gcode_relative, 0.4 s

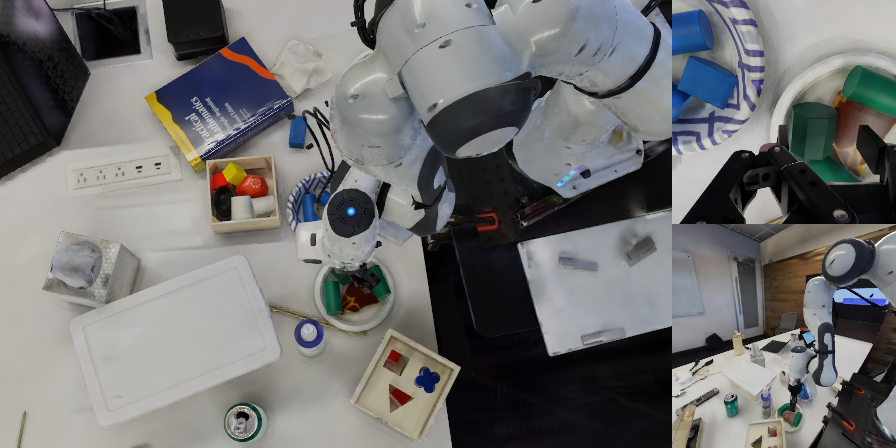R 388 109 49, -1 2 -100, -52 86 2, 60. Camera 472 389 1379, -6 -27 -96, -98 21 0

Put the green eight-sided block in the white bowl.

G91 G1 X0.3 Y0.2 Z-6.8 A-0.1 B0.2 C0.0 S59.5
